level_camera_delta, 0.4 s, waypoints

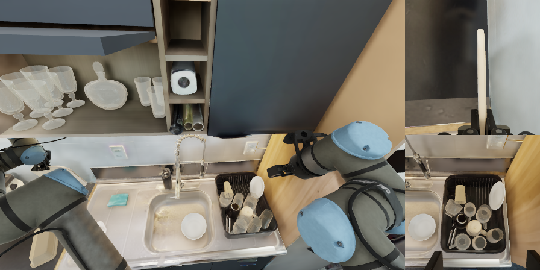R 304 463 361, -1 90 44, 99 -4 10, 88. L -850 755 596, -22 96 15, -9 -17 98, 9. Camera 1183, 2 63 78, 100 -4 0

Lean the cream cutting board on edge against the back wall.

L501511496500500500491
